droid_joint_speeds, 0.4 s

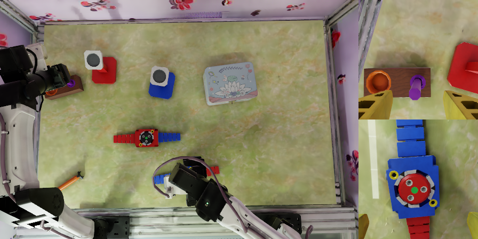R joints 57 98 67 -49 -4 -37, 179 -14 74, 4 18 -98, 100 7 5, 92. L joints 12 124 115 -51 0 -2, 529 415 148, 47 11 -88, 24 -97 1, 46. Camera 307 20 862, 9 0 -100, -2 -100 0

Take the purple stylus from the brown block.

[0.00, 0.00, 0.00, 0.00, 0.00, 0.00, 0.00, 0.00, 0.00, 0.00, -0.01, -0.01, -0.02, 0.51]
